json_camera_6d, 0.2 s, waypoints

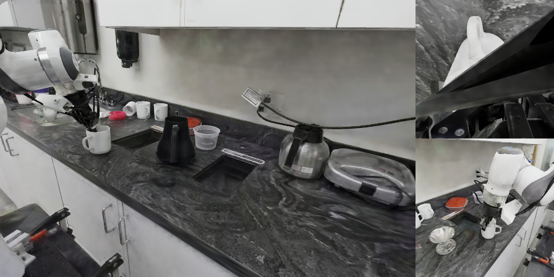R -443 -30 790, 6 79 61, -91 -21 36, 8. Camera 380, 7 -92 -38
{"arm": {"position": [-0.443, -0.030, 0.790], "rotation": [-0.410, 0.572, -0.710, -0.910, -0.209, 0.357], "gripper": 0.008}}

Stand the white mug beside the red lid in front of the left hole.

{"arm": {"position": [-0.441, -0.025, 0.788], "rotation": [-0.422, 0.578, -0.698, -0.905, -0.216, 0.367], "gripper": 0.000}}
